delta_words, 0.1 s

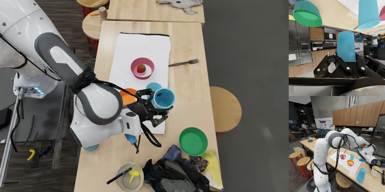R 82 679 325, 82 30 49, -49 -9 87, 61. Camera 902, 0 89 45, 100 0 0

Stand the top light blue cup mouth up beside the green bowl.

R right 34 down 29 away 3 tipnear 4 close 40
